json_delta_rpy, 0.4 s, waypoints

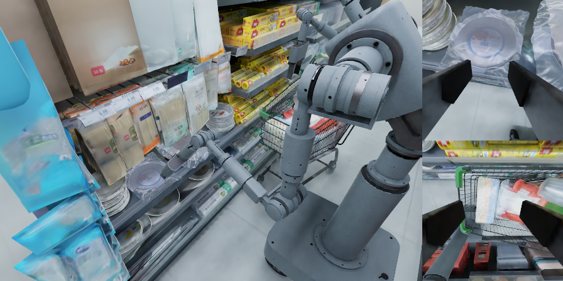R 396 -416 334, 2 -1 -100, 0 -100 1, 88. L 547 460 95, 57 8 -82, 14 -99 0, 57. Camera -89 891 850, 52 -60 -61, -76 -65 0

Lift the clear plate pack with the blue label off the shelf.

{"right": {"position": {"x": -0.3, "y": 0.1, "z": -0.1}, "rotation": {"roll": 0.0, "pitch": 0.0, "yaw": 0.1}, "grip": 0.99}, "left": {"position": {"x": 9.0, "y": 4.7, "z": -7.6}, "rotation": {"roll": -0.4, "pitch": 0.5, "yaw": 1.0}, "grip": 0.64}}
